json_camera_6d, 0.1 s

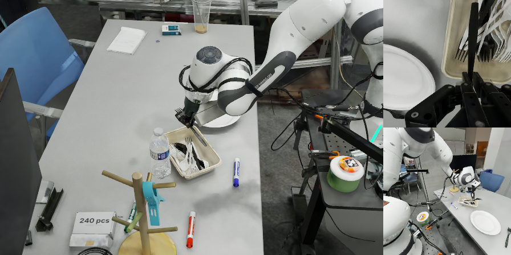R -7 -14 1446, -16 55 82, -81 40 -43, 13. Camera 1071, 0 -74 -68
{"arm": {"position": [-0.007, -0.014, 1.446], "rotation": [0.568, 0.731, -0.378, -0.807, 0.402, -0.434], "gripper": 0.013}}

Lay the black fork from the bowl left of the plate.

{"arm": {"position": [-0.009, -0.014, 1.446], "rotation": [0.567, 0.733, -0.377, -0.806, 0.400, -0.435], "gripper": 0.000}}
